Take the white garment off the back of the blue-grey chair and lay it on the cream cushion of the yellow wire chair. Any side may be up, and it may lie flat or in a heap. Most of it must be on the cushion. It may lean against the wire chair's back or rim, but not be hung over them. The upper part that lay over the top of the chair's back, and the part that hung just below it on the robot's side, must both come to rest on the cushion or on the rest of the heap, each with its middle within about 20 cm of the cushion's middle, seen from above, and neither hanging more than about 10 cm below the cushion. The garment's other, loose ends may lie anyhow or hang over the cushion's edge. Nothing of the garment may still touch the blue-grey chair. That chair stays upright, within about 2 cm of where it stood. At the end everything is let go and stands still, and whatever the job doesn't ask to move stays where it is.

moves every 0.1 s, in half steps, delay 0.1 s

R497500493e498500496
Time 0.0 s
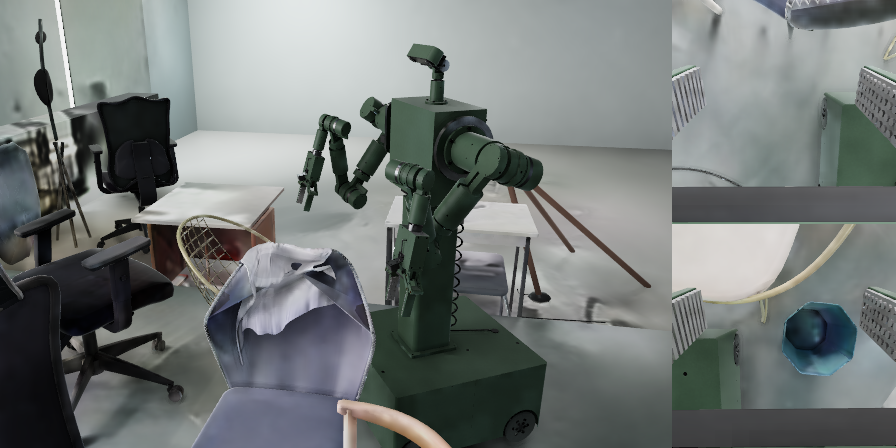C520 R466686799474596492465498594087e509672821 L540686595483598492465502594087e565663639

R485498469495502498500e492496488
R471496441488502499500e486494476
R457494412484504499500e481490465
R451490384478504495500e474484455
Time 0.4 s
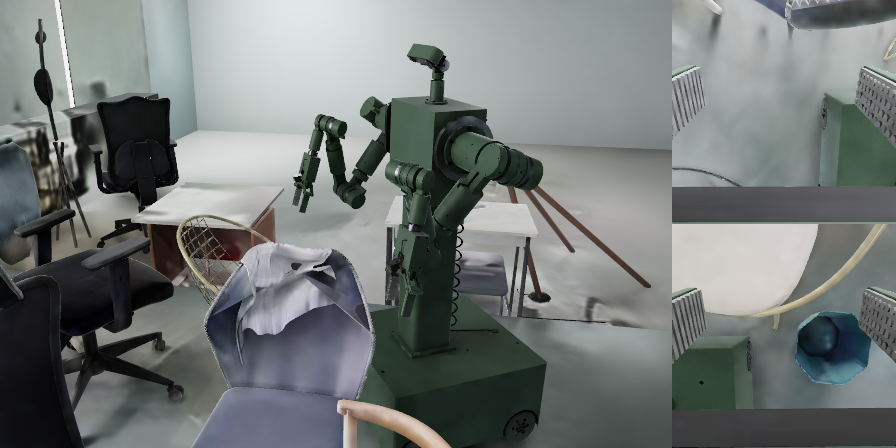C520 R461685790474596487467504594087e506670818 L540686595483598492465502594086e565663639

R447484363475504494500e469478446
R447476344472506493500e468474438
R452470326469506491500e467466432
R457462314467506487500e466460430
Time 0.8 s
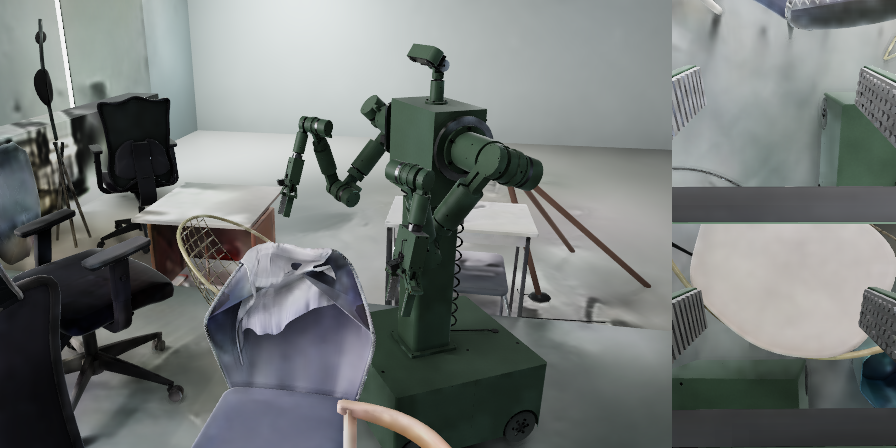C520 R450681758477592469472525593087e500665806 L540686595483598492465502594086e565663639

R468454309468508484500e465452428
R479448308469508482500e470448428
R490444309471506481500e474444428
R501440318472508478500e479442433
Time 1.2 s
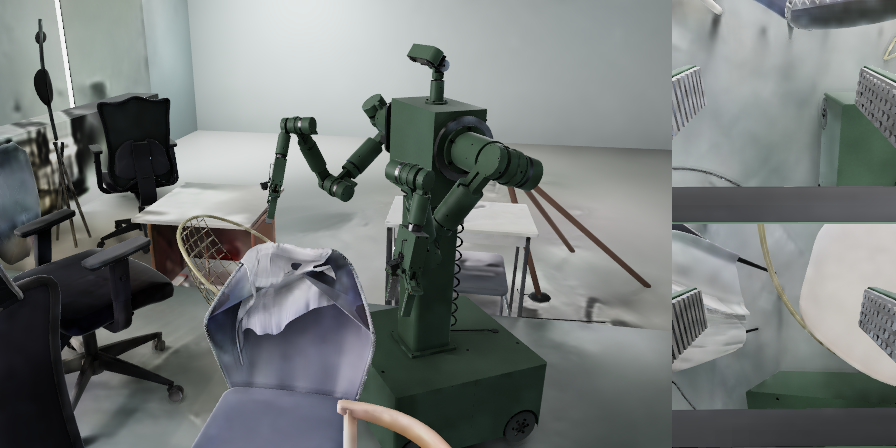C520 R443671717486584448482550585087e493655791 L540686595483598492465502594086e565663639

R511440328474508477500e485442436
R518444343479508479500e489442441
R524448360482506480500e492444446
R526454379484506481500e498450454
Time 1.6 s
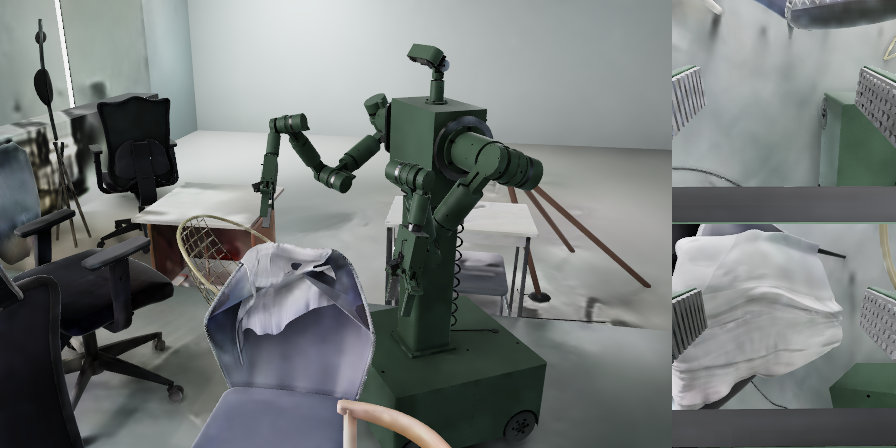C520 R445659681495574433497567575087e490644778 L540686595483598492465502594086e565663639

R525462399487506482500e500456462
R521470423490506485500e501464471
R516478446495504489500e502474477
R511488468497502495500e500484487
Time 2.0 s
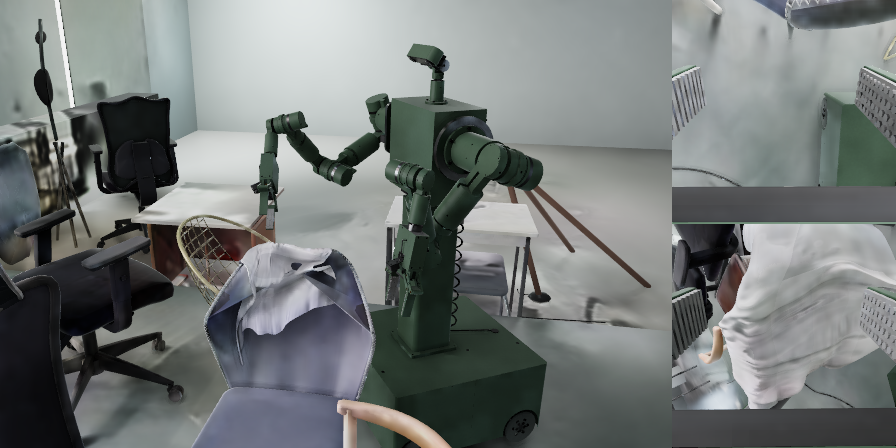C520 R450651661501568427509573568087e490635770 L540686595483598492465502594086e565663639

R506496488e501496497
hold
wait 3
R500508491
R500516482
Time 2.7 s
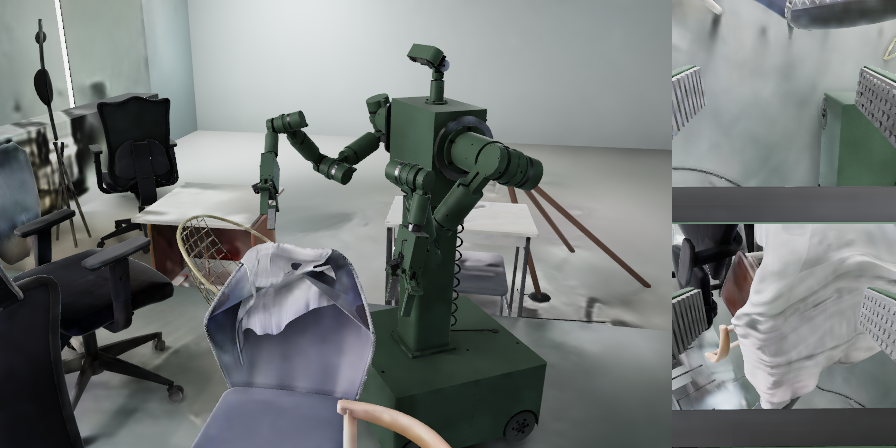C520 R450651658501568426511573567087e490633769 L540686595483598492465502594086e565663639

R502520481
R502518481
R500516482
R501516484e495494503
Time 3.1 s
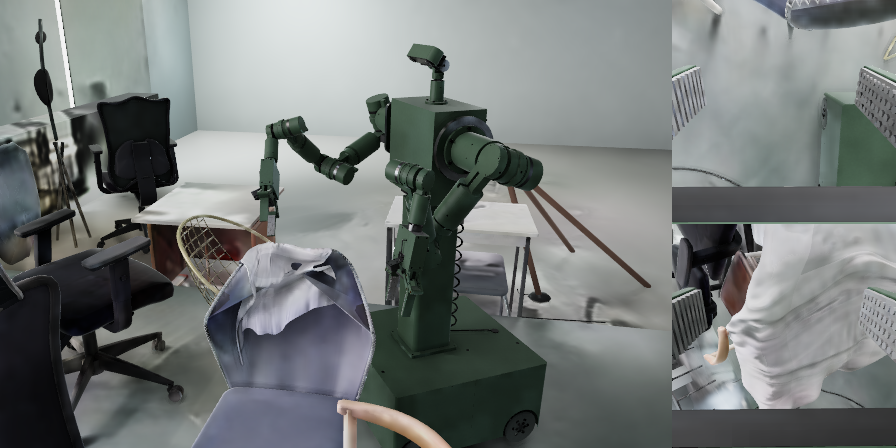C520 R451654654501568426511573567087e491633768 L540686595483598492465502594086e565663639

R500514487e494496505
R497514490
R502510490
R502510490
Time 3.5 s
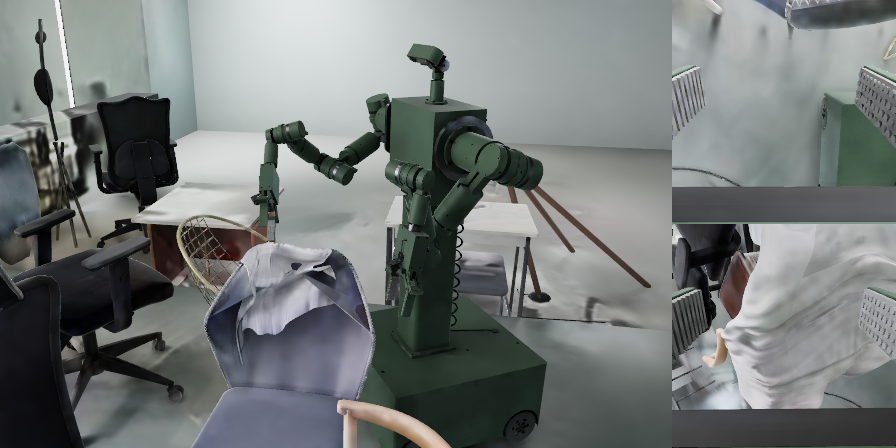C520 R451657651501568426511573567087e491632768 L540686595483598492465502594086e565663639

R500510491
R500508491
R500506491
R501506493e491492504
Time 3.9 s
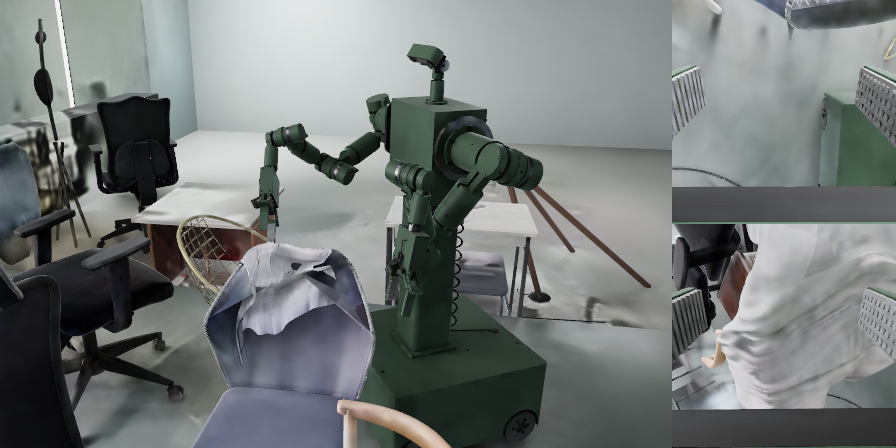C520 R451659649501568426511573567087e491632767 L540686595483598492465502594086e565663639

R502506495e490494507
R496508497
R498506496
R500504496
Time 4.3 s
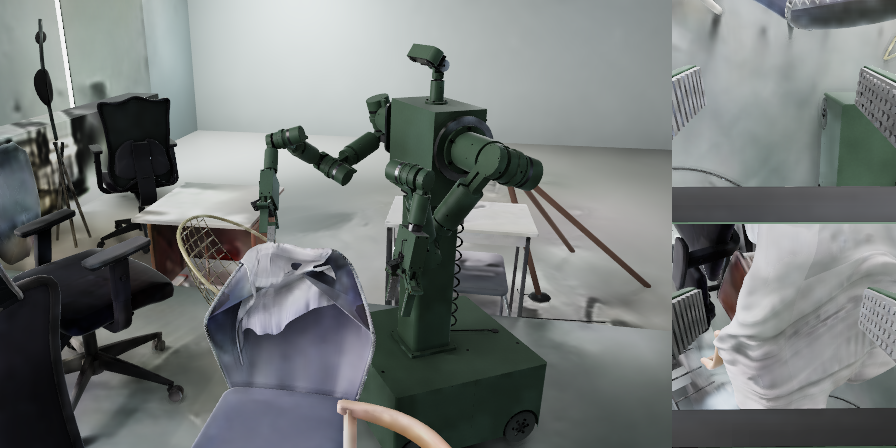C520 R451660648501568426511573567087e490631768 L540686595483598492465502594086e565663639

R500502496
R500502496
R500504496
R501504497
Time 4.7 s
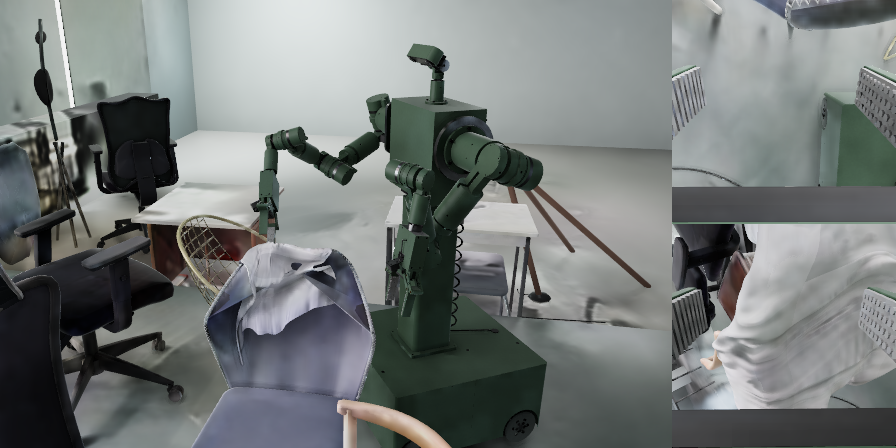C520 R451661647501568426511573567087e491631767 L540686595483598492465502594086e565663639

R501502497
R500504496500498500500
R500504496
hold
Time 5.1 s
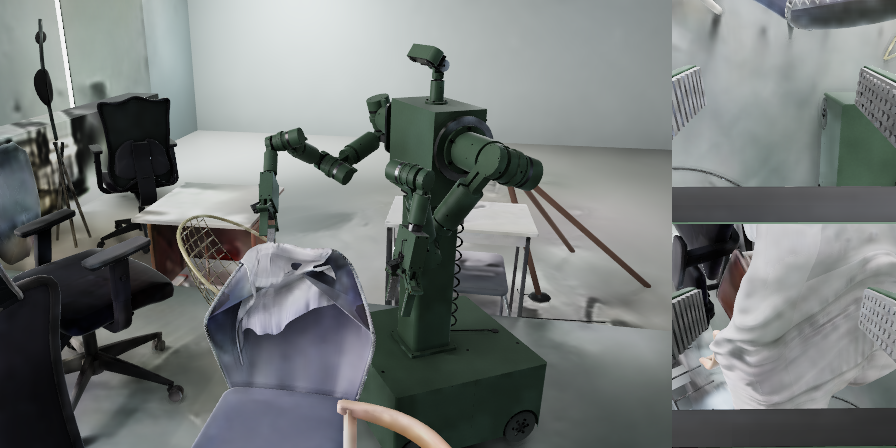C520 R451662646502568427511573568087e491630767 L540686595483598492465502594086e565663639

R501502497
R500504496e492494506
R500504496e492494506
R498504501
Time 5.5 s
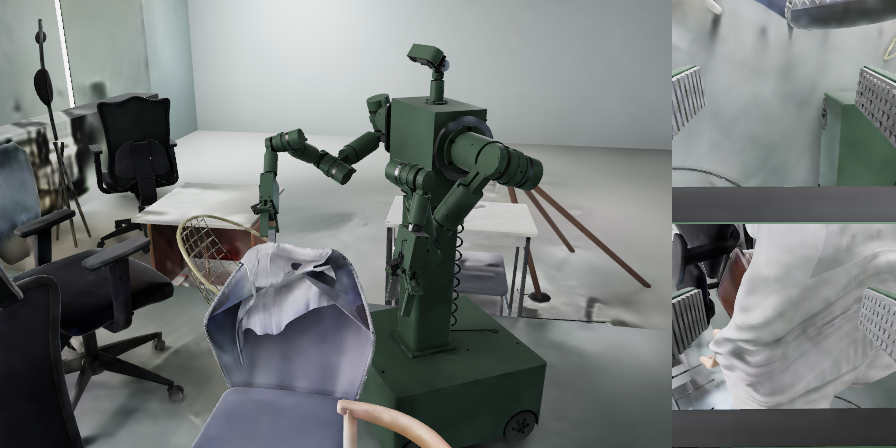C520 R451662645502568426511573567087e490630767 L540686595483598492465502594086e565663639

hold
hold
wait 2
R498500501500500500460
R498500501500500500460
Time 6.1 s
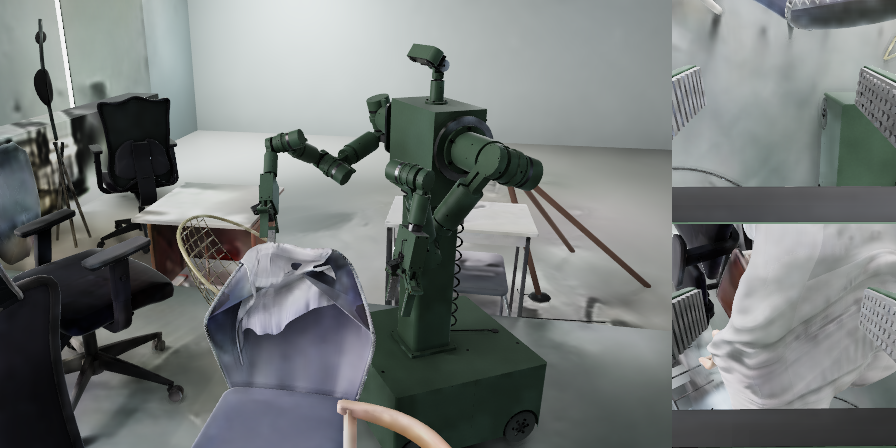C520 R451663645502568426511573568083e490630767 L540686595483598492465502594086e565663639

R500500500500500500460
R500500500500500500460
R500500500500500500460
R500500500500500500460
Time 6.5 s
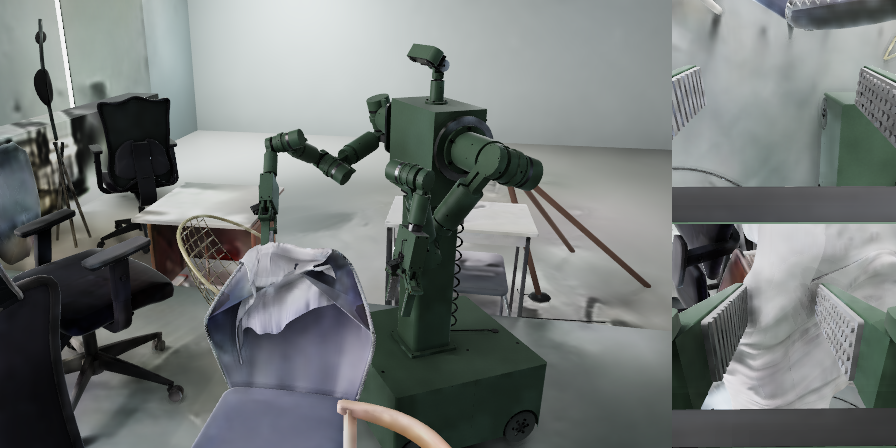C520 R451662645502568426511573567041e490630767 L540686595483598492465502594086e565663639

R500500500500500500460
hold
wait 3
R500476504496500500490
R502452508491500500490
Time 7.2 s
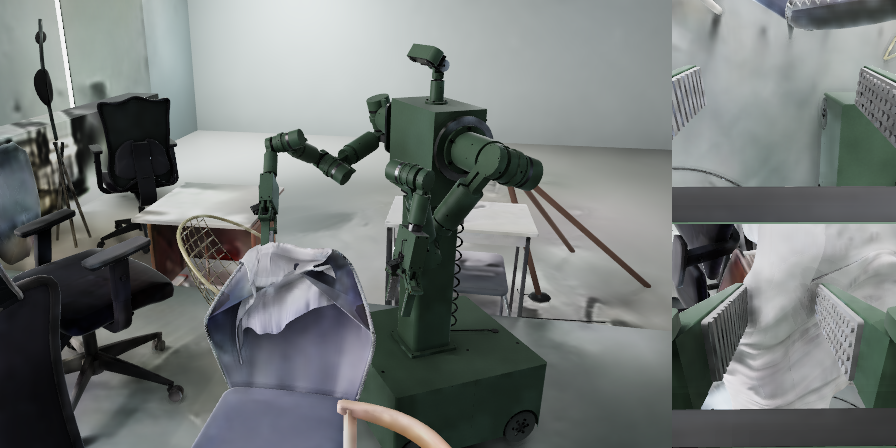C520 R451661645502567426511573567041e489630768 L540686595483598492465502594086e565663639

R504428527491500500490
R508414545494502501490
R504410549492506502490
R502410550492506502490
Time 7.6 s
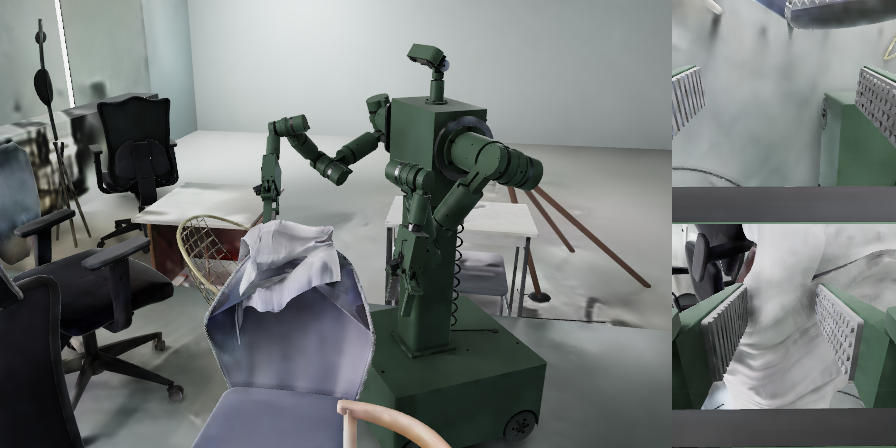C520 R453646652501563422511577563041e487632772 L540686595483598492465502594086e565663639

R500406542486508502490
R499400534482510504490
R499400525480508505490
R500396518477508507490e511510495
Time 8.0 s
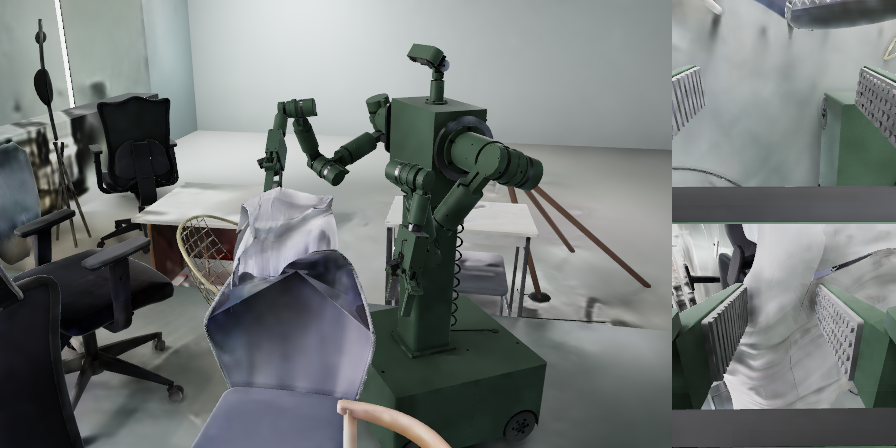C520 R453626661495554416513584553041e485634776 L540686595483598492465502594086e565663639

R501396515475508508490e514512489
R504396513474506506490
R502396514476508505490
R501396515477508507490
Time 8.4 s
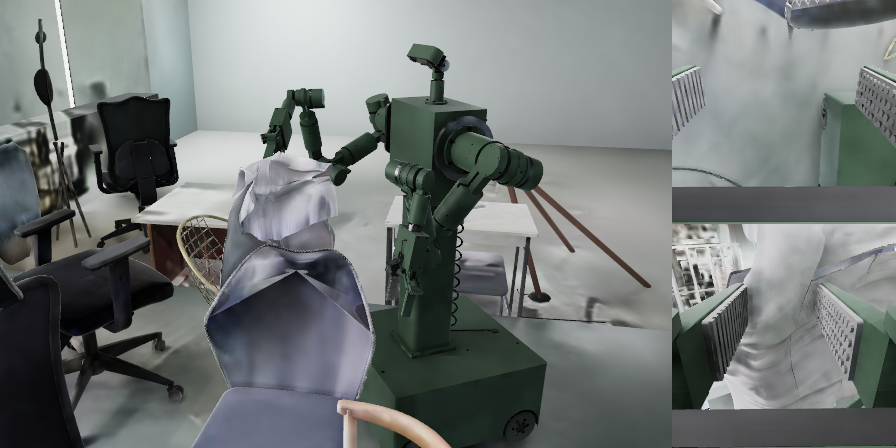C520 R453603664487538408511592536041e486635775 L540686595483598492465502594086e565663639

R502440508487504504490
R501486502
hold
hold
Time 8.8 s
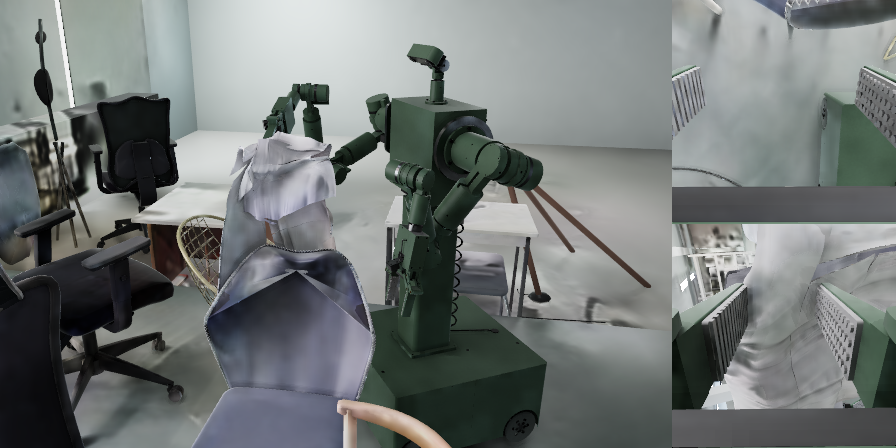C520 R453593666484530406510595529041e486634775 L540686595483598492465502594086e565663639

hold
hold
hold
hold
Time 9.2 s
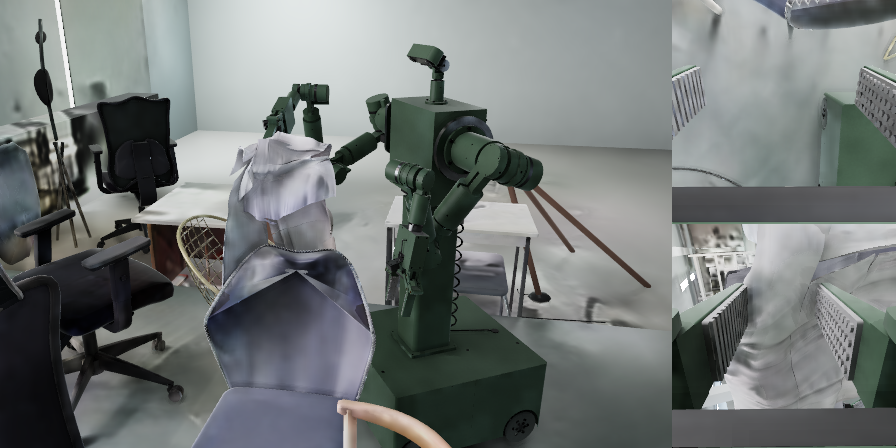C520 R453593666484530406510595529041e485634775 L540686595483598492465502594086e565663639

R499500512499498498490e499506507
R497502544497498493490e492516524
R493504588493498486490e483528548
R494506625491496482490e478536570
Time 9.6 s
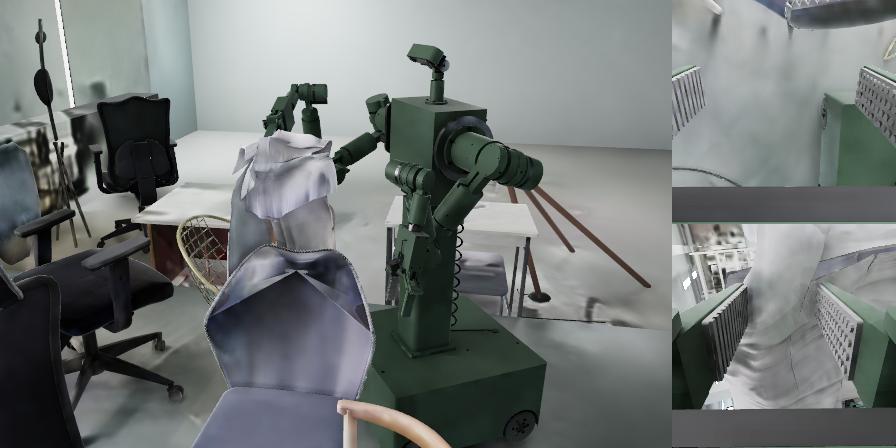C520 R453593673486529405514595527041e484637779 L540686595483598492465502594086e565663639

R502508657493494486490e479542586
R515514679496496491490e483544599
R529522688e490546609
R544534683502500504490e498542612
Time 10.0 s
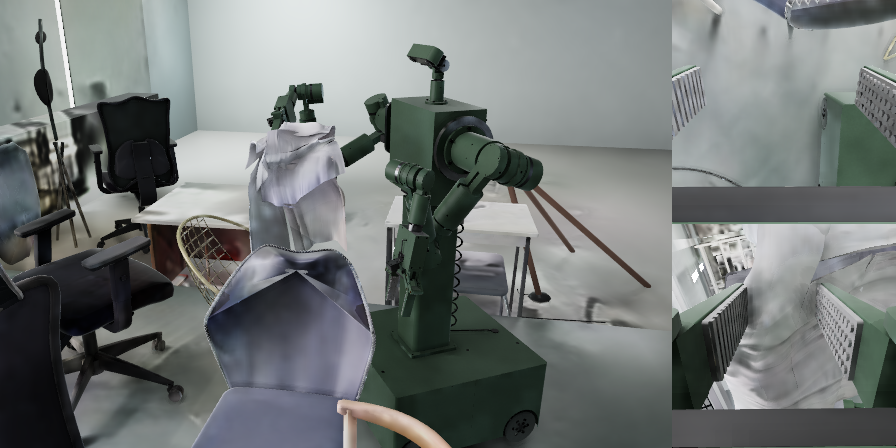C520 R456596708493526404521595524041e481645798 L540686595483598492465502594086e565663639

R554546672507500510490e506536610
R556554648513502514490e511528601
R551554620514504515490e514520584
R539546586513506514490e515514564
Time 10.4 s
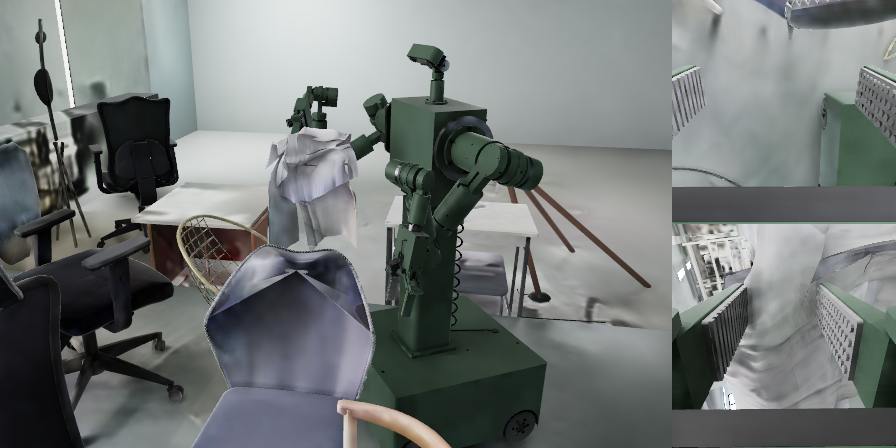C520 R468606742491532406514594530041e481652819 L540686595483598492465502594086e565663639

R522530550508504507490e509506538
R507510519e502502514
hold
hold
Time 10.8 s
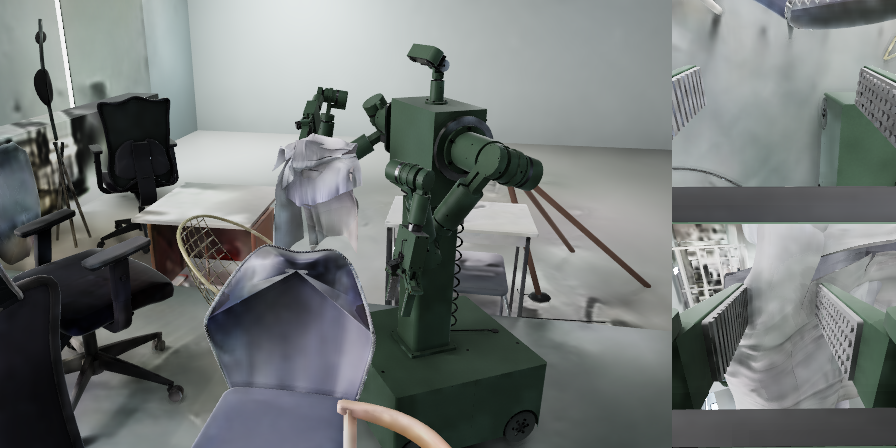C520 R472611751487535407511593534041e483654826 L540686595483598492465502594086e565663639

hold
hold
hold
R495512498
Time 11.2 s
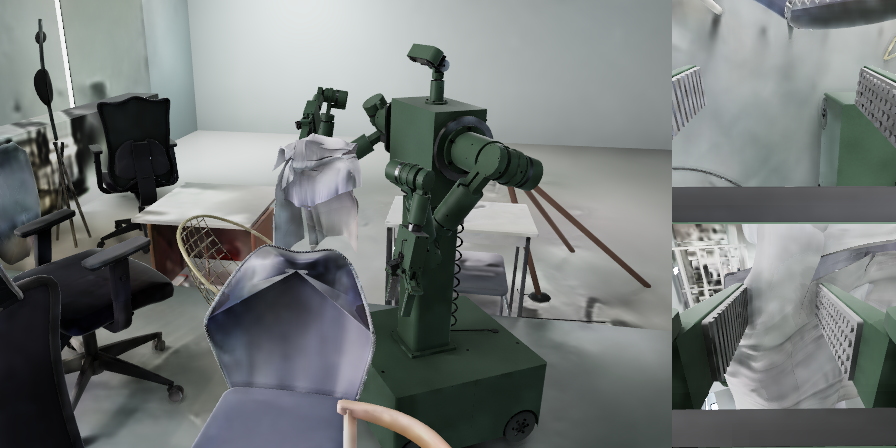C520 R472611751487535407510593534041e484654826 L540686595483598492465502594086e565663639

R490522498502500499490
R490526498
R488526497502500499490
R488526497
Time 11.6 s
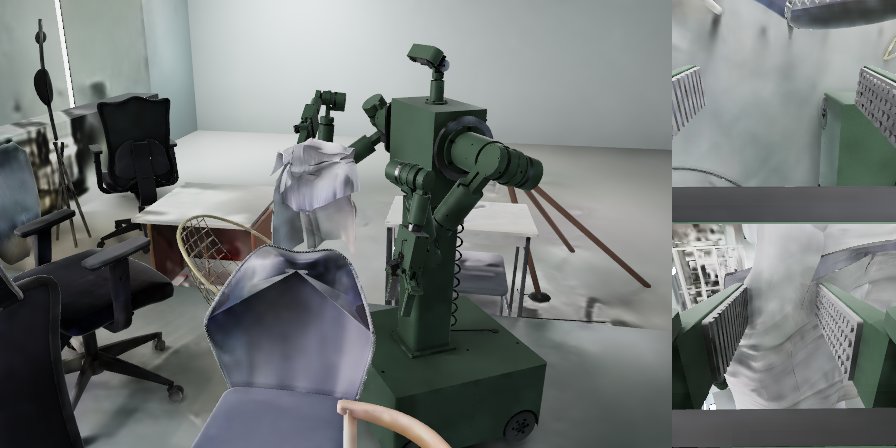C520 R470616750487536408511593535041e487657826 L540686595483598492465502594086e565663639

R489526496502500499490
R490526498
R493518499502500499490
R492518497e510508506
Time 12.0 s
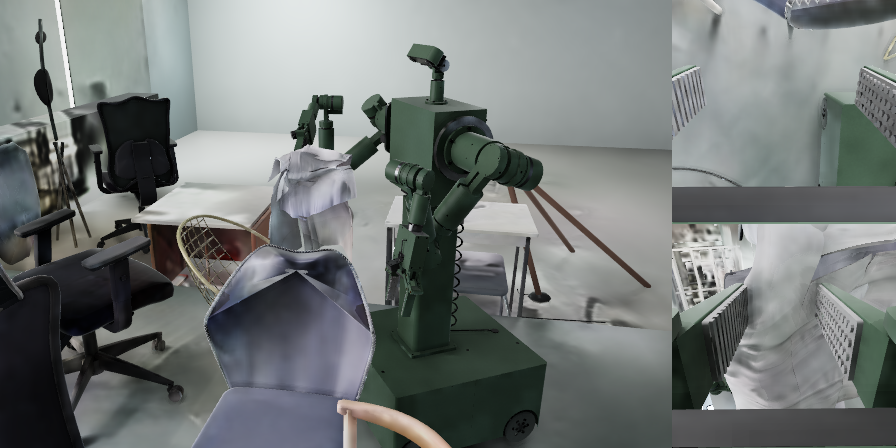C520 R468621750487538408511593536041e491661825 L540686595483598492465502594086e565663639

R490524498503500501490
R488526499
R489526496502500499490
R489526496
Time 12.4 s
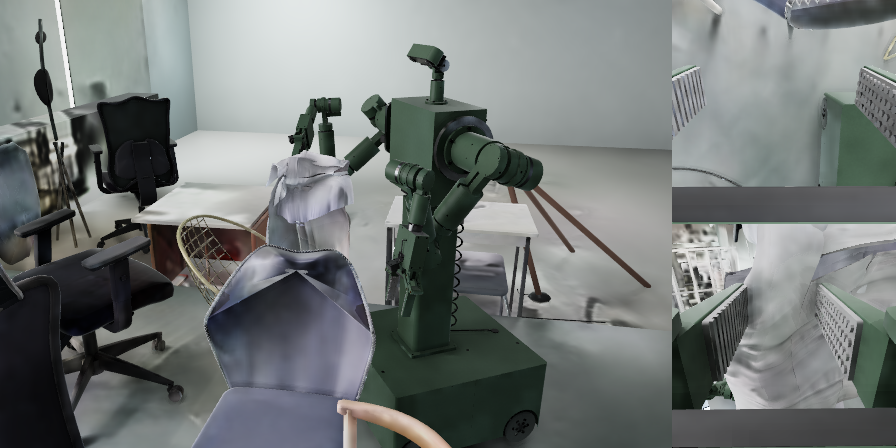C520 R465626749487539409511592538041e494663826 L540686595483598492465502594086e565663639

R490526498502500499490
R488526499
R492518497
R492518497502500499490
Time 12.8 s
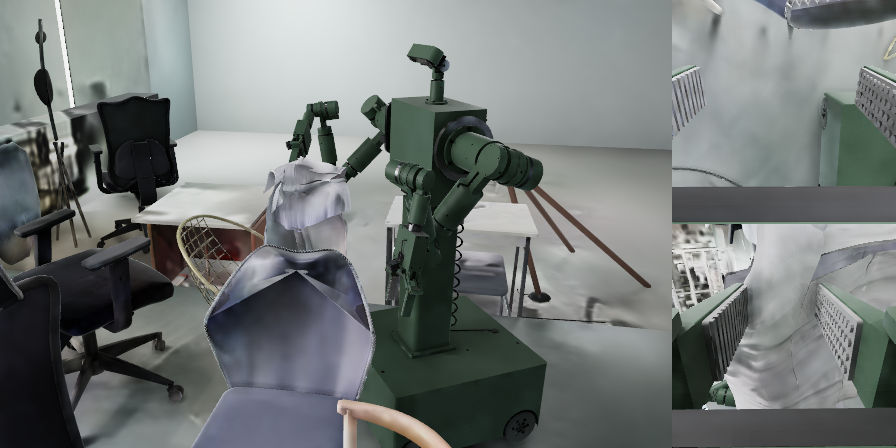C520 R463631749487540409511592539041e498666825 L540686595483598492465502594086e565663639

R488522499
R488524499
R488526499502500499490
R488526499
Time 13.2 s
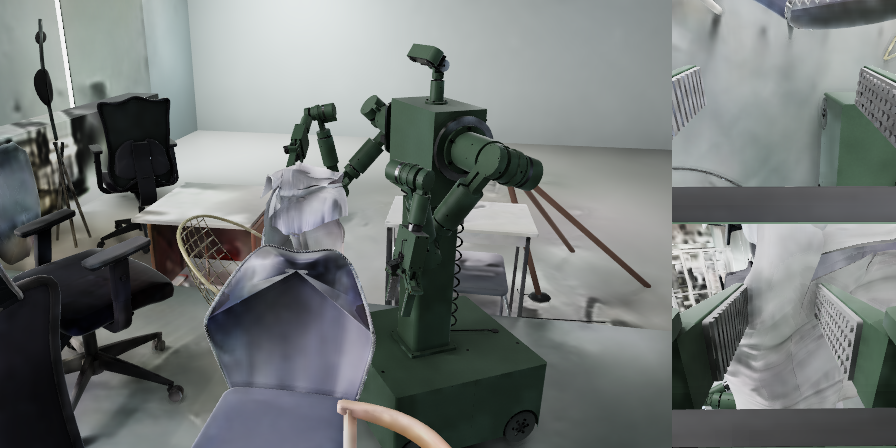C520 R461635749487541410511591539041e501668825 L540686595483598492465502594086e565663639

R488524499
R487526500502500499490
R491518500
R491518500
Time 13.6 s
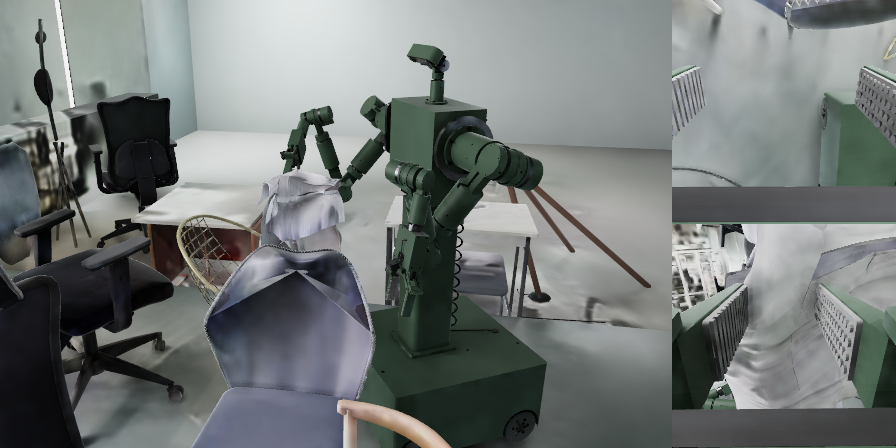C520 R458640749487542410512591541041e503670825 L540686595483598492465502594086e565663639

R487522500
R487524500
R485524501
R486524502
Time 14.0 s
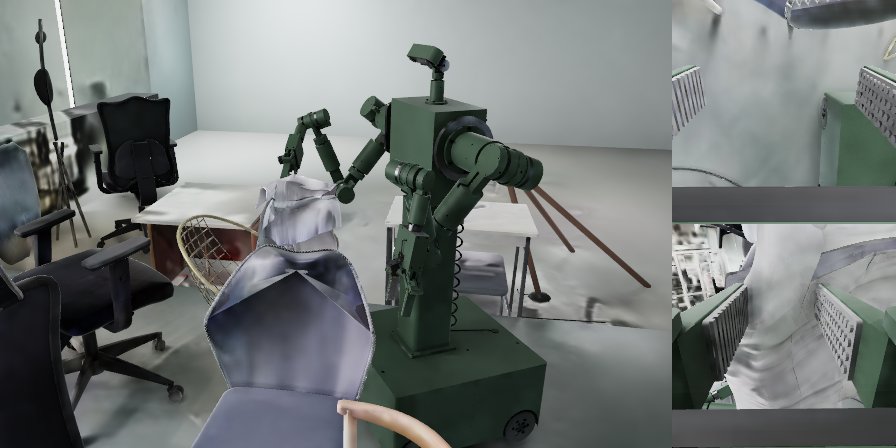C520 R455645749487542410512591541041e506671825 L540686595483598492465502594086e565663639

R487524502
R487524500
R489516501
R489516501
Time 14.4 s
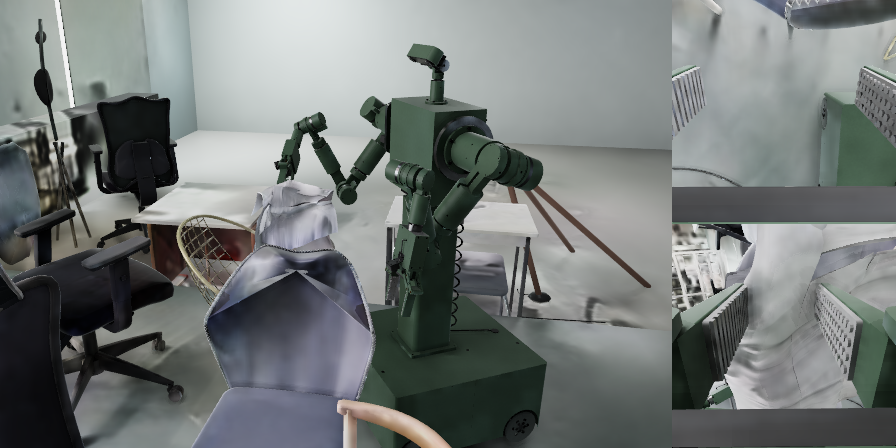C520 R452650749487542410512591541041e508672825 L540686595483598492465502594086e565663639

R487522502502500499490
R487526502
R487524502
R486524502
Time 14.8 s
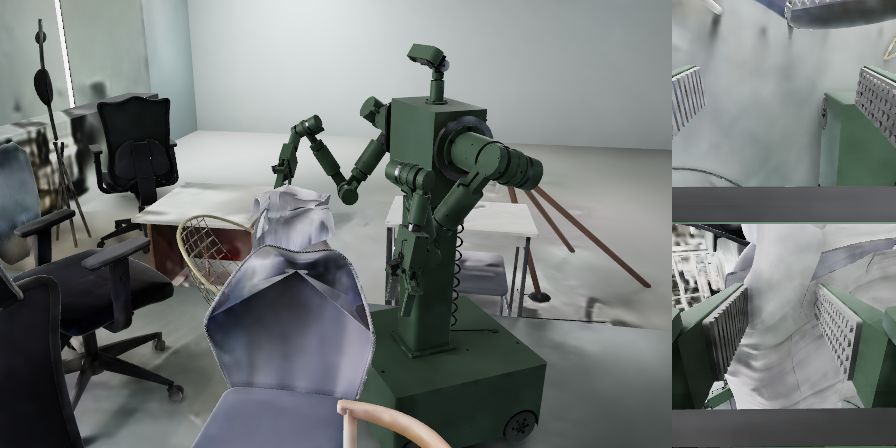C520 R449654749487543410512590541041e509673825 L540686595483598492465502594086e565663639

R486526502
R487524502
R491518500
R491518500
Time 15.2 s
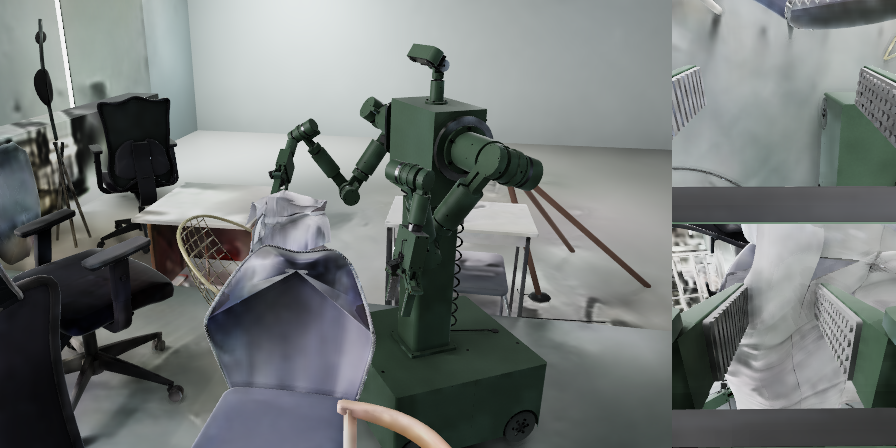C520 R446659750487543411512590541041e511674825 L540686595483598492465502594086e565663639

R487522502
R487524502502500499490
R490526503
R488526503
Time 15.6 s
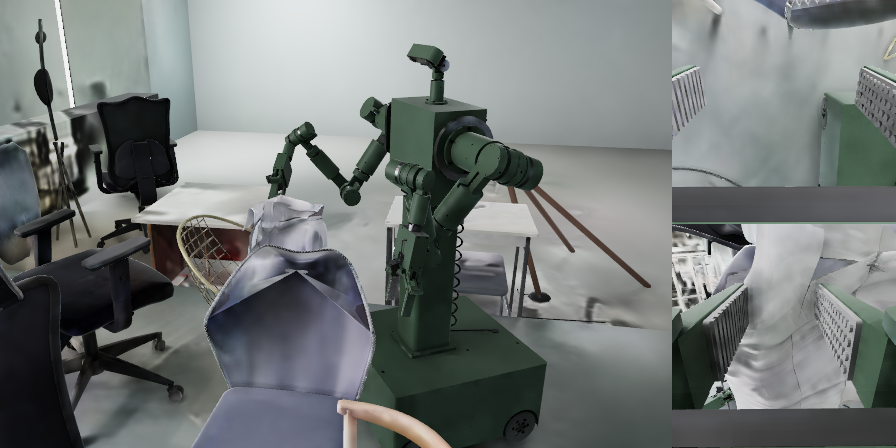C520 R444664750487543411513590542041e512674825 L540686595483598492465502594086e565663639

R487526502
R489524501
R492518502
R492518502503500501490
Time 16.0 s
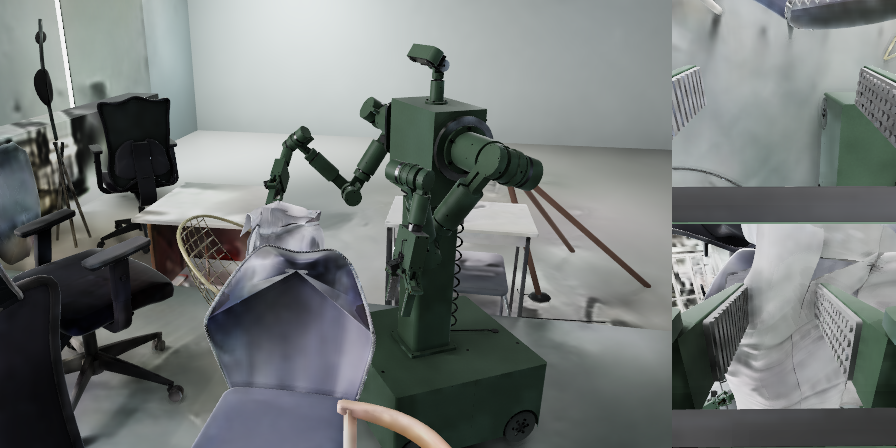C520 R441669750487543411513590542041e513674825 L540686595483598492465502594086e565663639

R491524500
R491526500
R489526501503500501490
R489526501
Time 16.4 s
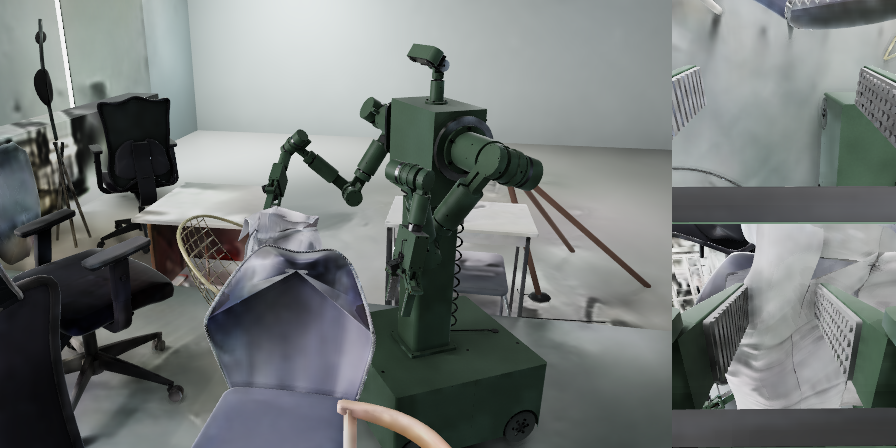C520 R439674750487545412512589543040e514675825 L540686595483598492465502594086e565663639

R491526500
R489526501501500502490
R494520501
R496520500503500501490
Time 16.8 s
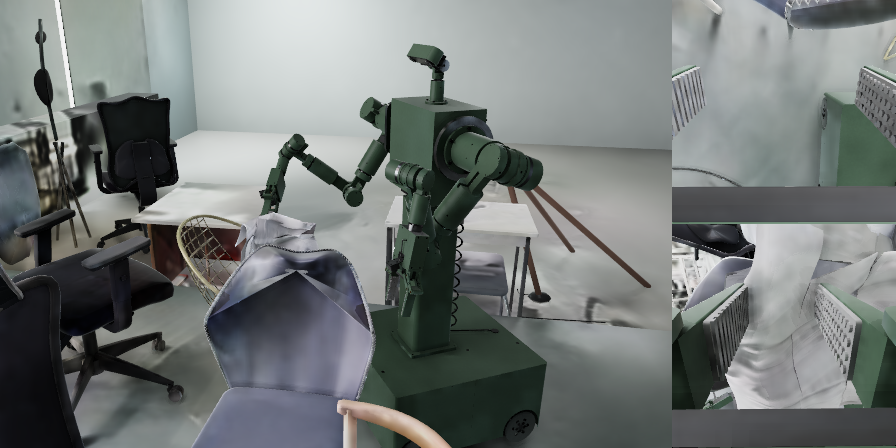C520 R437679751486546412511589544040e514675825 L540686595483598492465502594086e565663639

R492524502
R491526500503500501490
R491528500
R493526499503500501490
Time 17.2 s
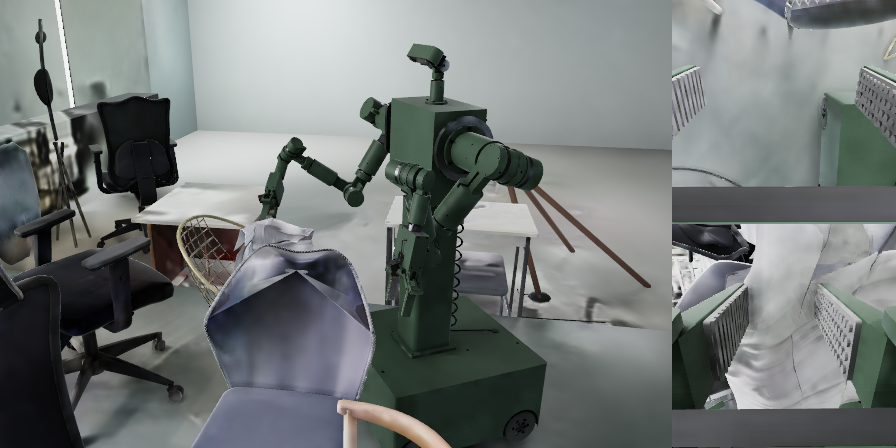C520 R435684751486547413510588546040e515675825 L540686595483598492465502594086e565663639

R494526501
R494528501503502501490
R496520500
R497520499503500501490
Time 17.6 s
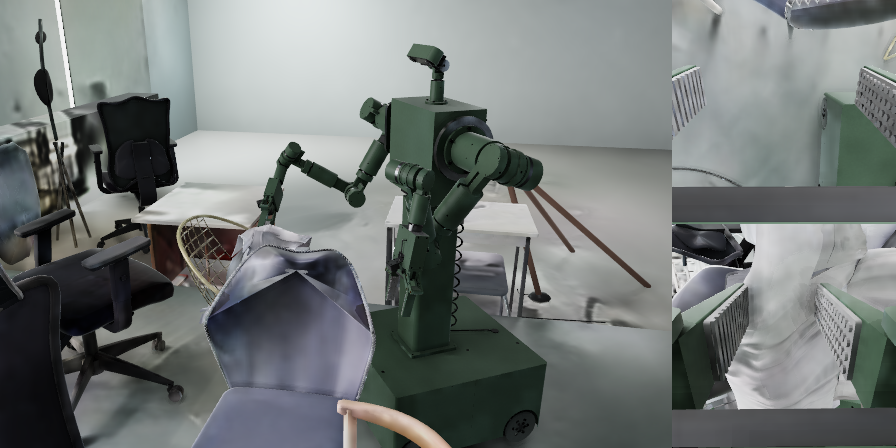C520 R433689751484548414510587547040e516676825 L540686595483598492465502594086e565663639

R494526501
R494528501503500501490
R495528498505500502490
R495528498
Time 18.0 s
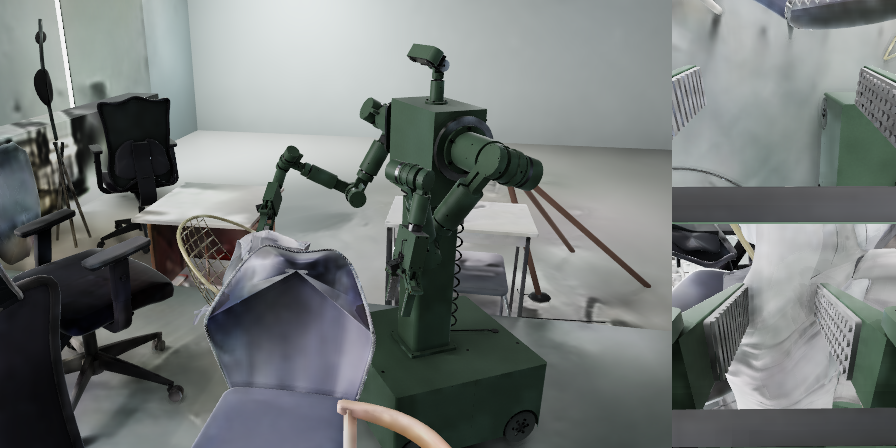C520 R432695751484550415509586549040e517676825 L540686595483598492465502594086e565663639

R496526500e503500516
R496526500503500501490e504500518
R498522501
R498518501503500501490
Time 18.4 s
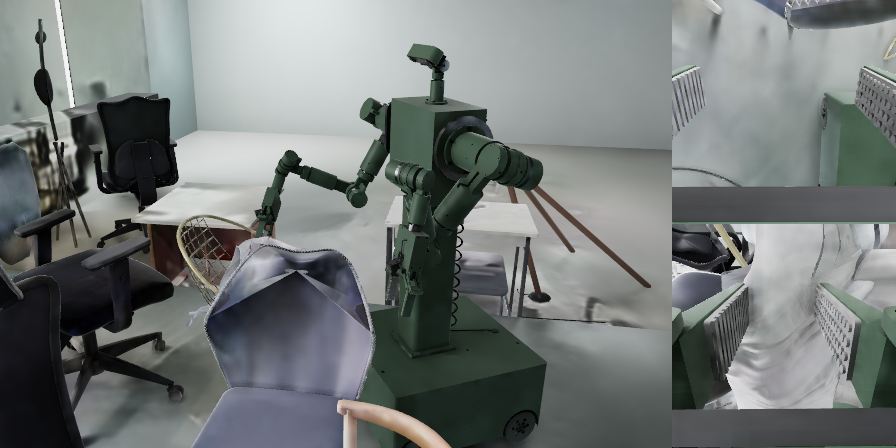C520 R431700751483552416509586551040e517676827 L540686595483598492465502594086e565663639

R498520501504500500490
R499520498
R499516498503500501490e503498516
R498514501e505498520
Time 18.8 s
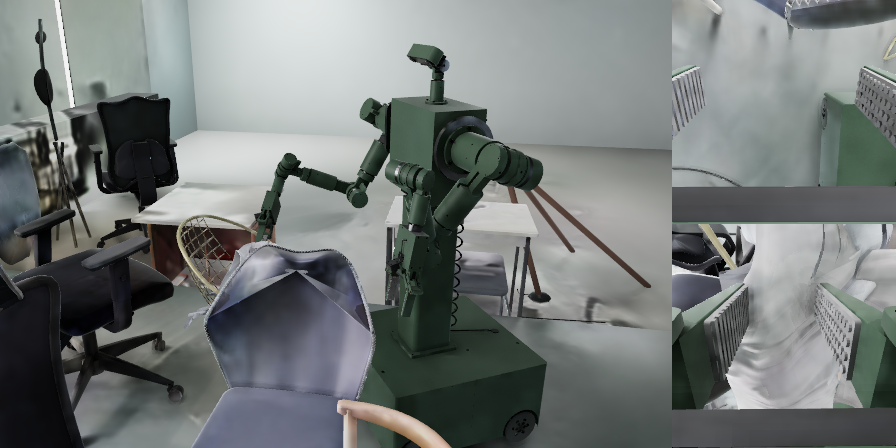C520 R430704750483554417509584553040e518676827 L540686595483598492465502594086e565663639

R499516503503500501490
R500512500
R500512500503500501490
R500510500
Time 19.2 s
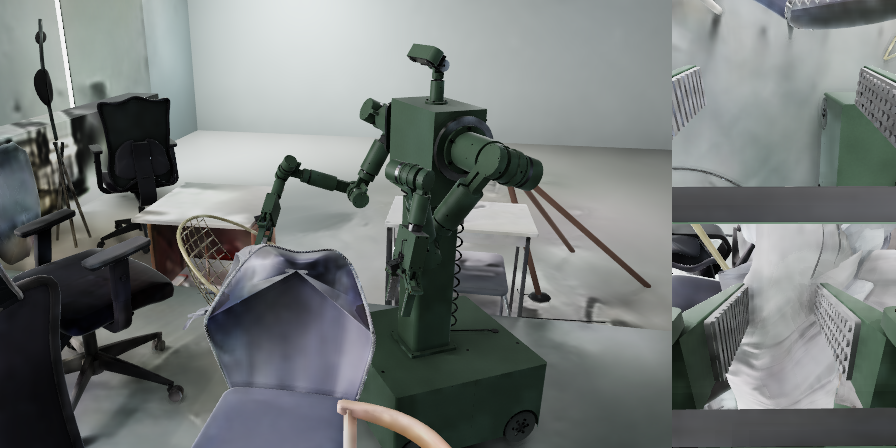C520 R430707751482555418508584554040e518676830 L540686595483598492465502594086e565663639

R500508500e502498517
R500508500e501496520
R501510502503500501490
R500508500
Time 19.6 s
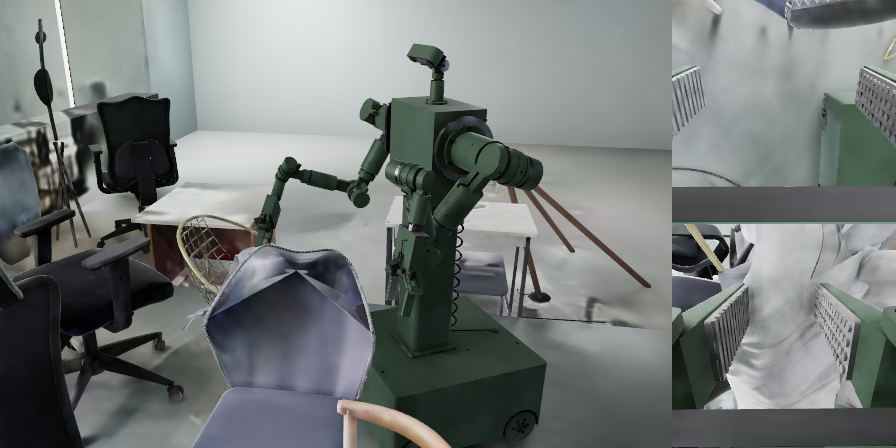C520 R430708751482555419508583555040e518675832 L540686595483598492465502594086e565663639

R500506500
R500506500
R500506500e497496517
R500506500e498496519
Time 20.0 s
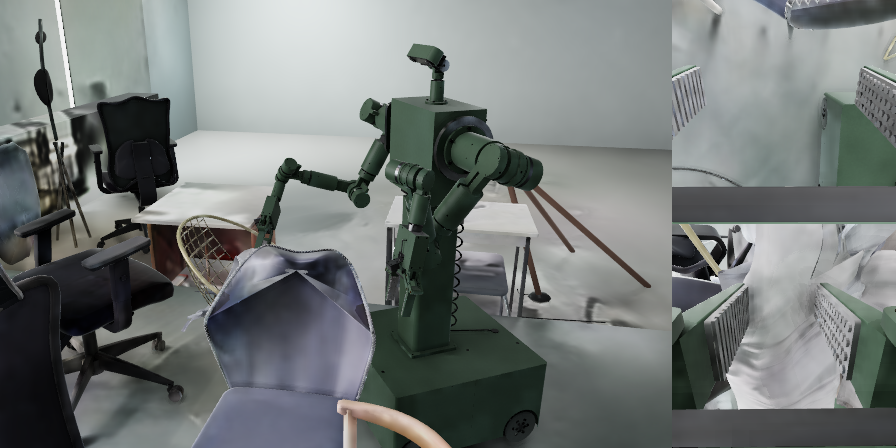C520 R430709750482556419508583555040e518675832 L540686595483598492465502594086e565663639

R501508502503500501490
R500506500
R500504500
R500504500
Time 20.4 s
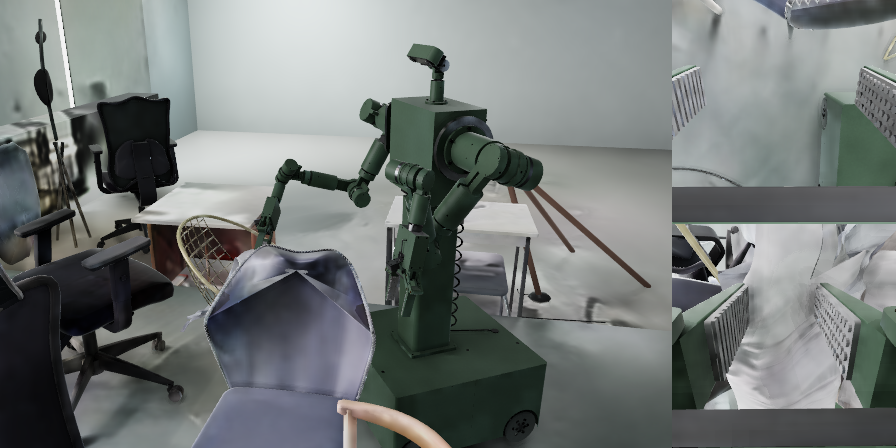C520 R429711751481556419508583556040e518675834 L540686595483598492465502594086e565663639

R500506500e496496515
R500506500502500499490e495494518
R501506502
hold
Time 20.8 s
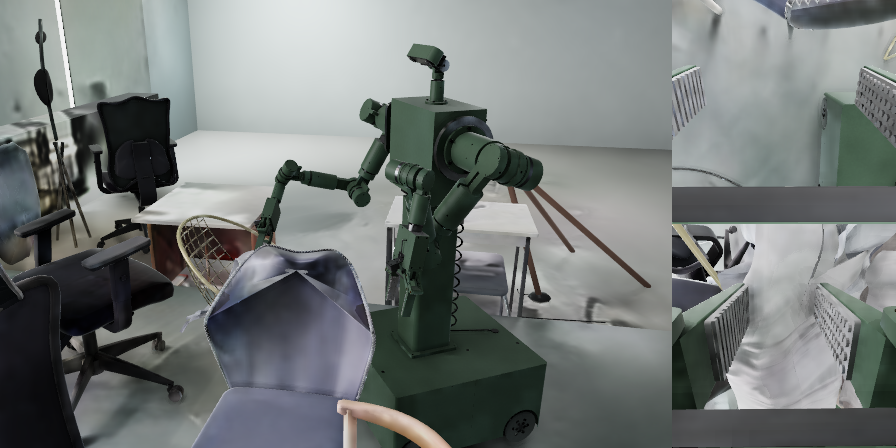C520 R429712750482557420508582556040e518674836 L540686595483598492465502594086e565663639

hold
hold
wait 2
R500500500501500502540
R500500500501500502540
